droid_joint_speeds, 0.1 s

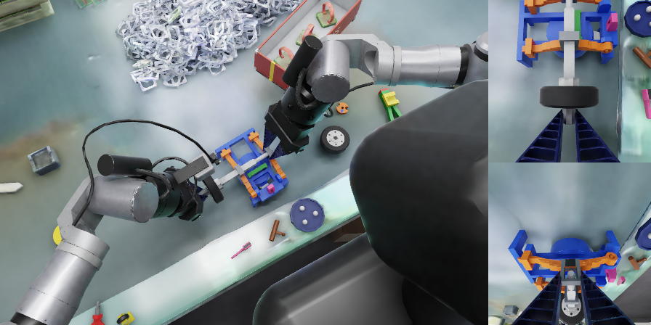R joints -59 -50 61 -94 -83 62 45, 363 -65 85, -1 35 -94, -100 -8 -1, 26. L joints -43 61 -52 -101 85 54 136, 349 121 78, 4 -53 -85, -100 -8 0, 17. Camera 92 151 918, 31 -17 -94, -48 -88 0

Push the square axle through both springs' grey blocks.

[0.00, 0.00, 0.00, 0.00, 0.00, 0.00, 0.00, 1.00, -0.11, -0.08, -0.04, 0.01, -0.04, 0.12, -0.20, 1.00]
